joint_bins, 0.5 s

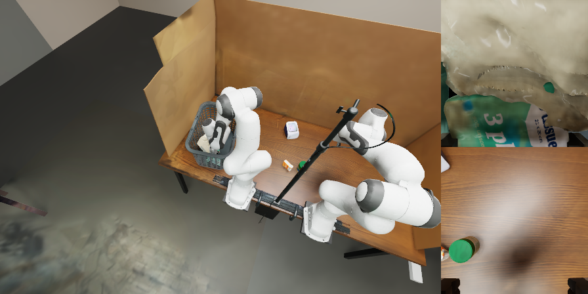R joints 0 -38 1 -158 -1 120 45, 331 -250 343, 0 -3 -100, 2 -100 3, 78. L joints 34 18 13 -155 -44 158 36, 216 508 59, 4 -24 -97, 99 15 0, 67. Camera -515 193 1300, 50 20 -84, 37 -93 0

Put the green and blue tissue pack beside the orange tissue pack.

128 128 128 128 128 128 128 254 113 88 153 115 181 109 85 203
